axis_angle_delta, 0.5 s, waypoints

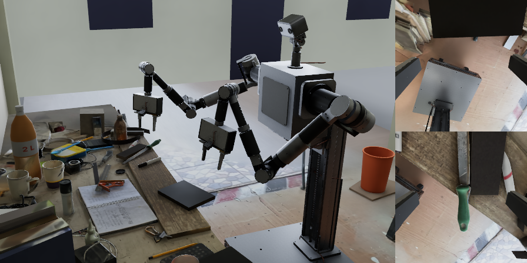R 642 -401 147, 9 6 -99, 62 -78 1, 82. L 501 130 158, 15 -6 -99, 40 -91 12, 82. Base. Camera 1067 1559 849, -31 -89 -34, -94 33 0

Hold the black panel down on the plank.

right position: 0.0 0.0 0.0; rotation: -0.23 -0.42 -0.88 0.1; gripper: 8.1
left position: 0.0 0.0 0.0
base: 2.3 1.1 0.0
